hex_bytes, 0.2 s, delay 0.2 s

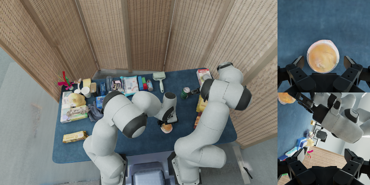R 339 1019 574, -96 5 -29, 4 -95 -32, 85. L 184 1200 405, 4 97 -24, -98 -1 -20, 85. Camera 1253, -2 87 50, 100 3 0

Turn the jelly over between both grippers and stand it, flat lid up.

80080080080080080000B7F4802829800800800010
